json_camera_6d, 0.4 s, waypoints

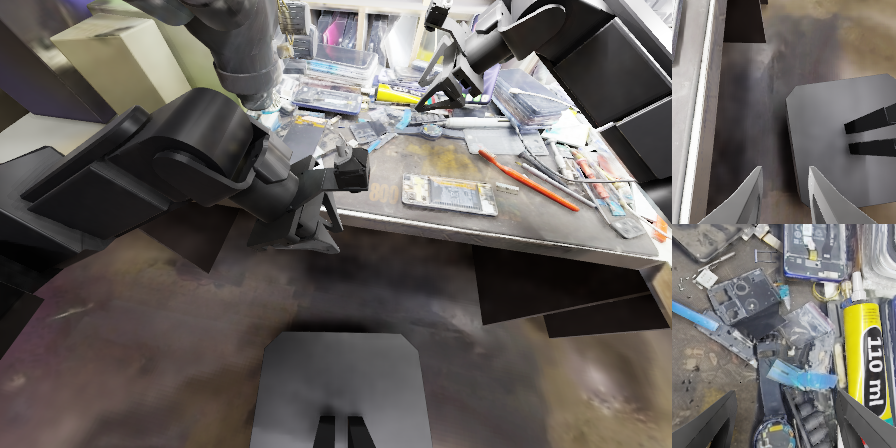R 164 -245 421, -54 15 83, 21 -93 30, 60. L -5 18 291, 59 49 64, -16 85 -50, 28. Base. Camera 324, 0 -51 -86
{"right": {"position": [0.164, -0.245, 0.421], "rotation": [-0.817, -0.340, -0.466, 0.212, -0.929, 0.305], "gripper": 0.060}, "left": {"position": [-0.005, 0.018, 0.291], "rotation": [0.791, -0.197, -0.579, -0.156, 0.850, -0.503], "gripper": 0.028}, "base": [0.000, 0.000, 0.000]}

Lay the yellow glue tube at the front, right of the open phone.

{"right": {"position": [0.152, -0.312, 0.477], "rotation": [-0.821, -0.317, -0.475, 0.190, -0.936, 0.297], "gripper": 0.060}, "left": {"position": [-0.005, 0.018, 0.290], "rotation": [0.791, -0.197, -0.580, -0.157, 0.850, -0.502], "gripper": 0.027}, "base": [0.000, 0.000, 0.000]}
